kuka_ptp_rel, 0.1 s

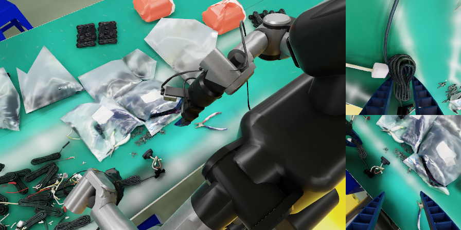R joints -81 -22 65 -112 125 -87 144, 315 123 235, 31 32 -90, 74 -67 2, 68. L joints -2 52 3 -77 -108 -75 -142, 289 425 18, 14 -29 -95, 92 -31 23, 34. Camera -10 383 963, 40 -29 -87, -59 -81 0

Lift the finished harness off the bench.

R: GRIP(66.9)
L: PTP_REL {A1 -0.51, A2 0.11, A3 -0.48, A4 -0.14, A5 -0.59, A6 -0.37, A7 -0.82}
L: GRIP(0.0)
